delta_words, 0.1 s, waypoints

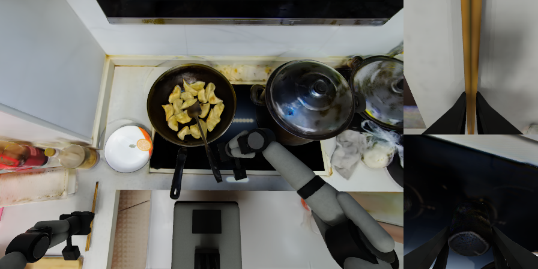R 111 717 118, -3 100 8, -97 0 -26, 43. L -427 737 -132, 1 99 12, -100 1 0, 10. Camera 763, 0 97 25, 100 0 0

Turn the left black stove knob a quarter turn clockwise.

R away 2 cw 10 close 10 L down 10 away 1 tipleft 1 open 18
